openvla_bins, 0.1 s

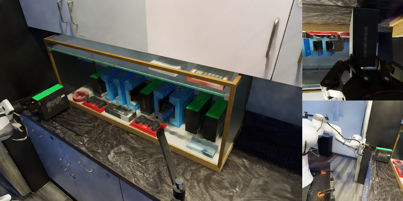R -638 -1 1237, 52 -34 78, -85 -25 46, 62. Camera 793, -6 -83 -56

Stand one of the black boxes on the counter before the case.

127 132 129 128 128 128 67
